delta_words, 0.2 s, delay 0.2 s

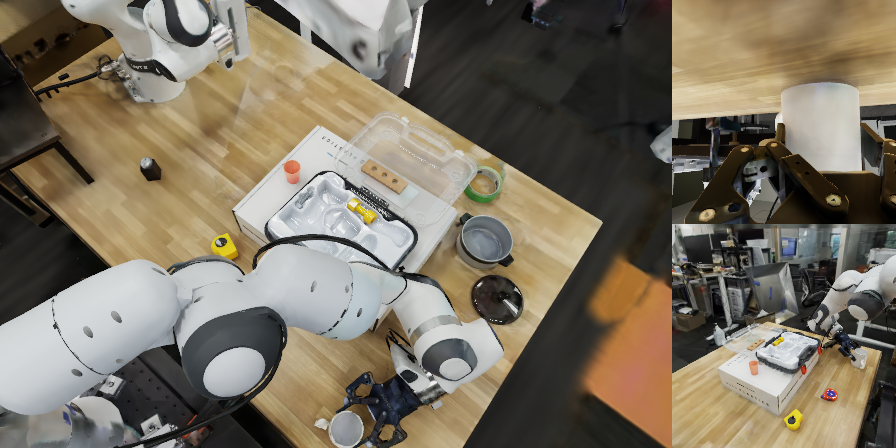R 31 960 28, -76 49 -43, 49 0 -87, 67. Camera 1001, 1 89 45, 100 -1 0

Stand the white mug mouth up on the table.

R right 1 away 6 tipleft 1 close 40
